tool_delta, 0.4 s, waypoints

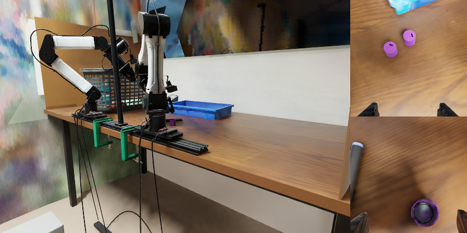R -28 165 986, 63 74 23, 36 -2 -93, 61. L -241 23 1181, 58 76 30, 46 0 -89, 40. Camera 242, 0 20 98, 100 0 0

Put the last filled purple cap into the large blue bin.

R491510500508480490501 L500500500500500500501
